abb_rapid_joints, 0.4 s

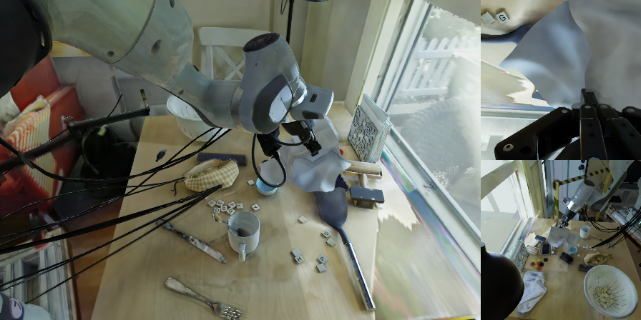R joints 0 30 2 -104 -26 160 41, 758 21 211, 46 -11 -88, 28 96 3, 0. Camera 322 -356 694, 36 64 -68, 86 -51 -2
MoveAbsJ [-0.1,30.4,1.7,-104.2,-25.9,160.2,41.1], vmax, fine, tool0;
g_MoveTo 0.1;

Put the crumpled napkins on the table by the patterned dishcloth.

MoveAbsJ [2.5,34.9,3.4,-97.6,-26.5,158.4,38.7], vmax, fine, tool0;
g_MoveTo 0.2;
